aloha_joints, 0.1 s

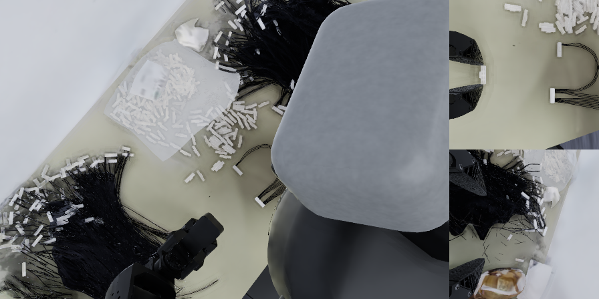R joints 27 -24 -46 -146 33 71 97, 264 -447 245, 52 20 -83, 37 -93 0, 92. L joints -13 78 -67 -138 3 35 -31, 156 174 24, -6 -42 -91, -99 14 0, 28. Camera 145 116 937, 11 -13 -99, -78 -62 0
[-0.230, 1.364, -1.174, -2.404, 0.057, 0.613, -0.545, 0.30, 0.478, -0.426, -0.800, -2.556, 0.571, 1.245, 1.696, 1.00]

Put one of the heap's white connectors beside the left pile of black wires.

[-0.225, 1.345, -1.182, -2.377, 0.044, 0.604, -0.545, 0.19, 0.478, -0.426, -0.800, -2.556, 0.571, 1.245, 1.696, 1.00]
